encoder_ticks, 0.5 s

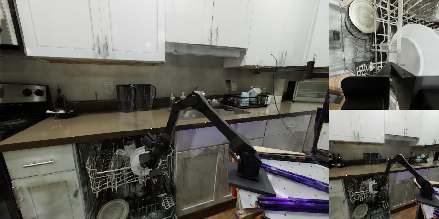R joints -3 137 65 15 14 -51, 468 -64 -190, 51 -27 -82, 54 -64 54, 0. Camera 137 533 301, 36 -91 -22, -93 -36 0
2019,3612,2787,2217,2210,1471,0

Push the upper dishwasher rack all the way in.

1983,3644,2845,2225,2211,1433,0
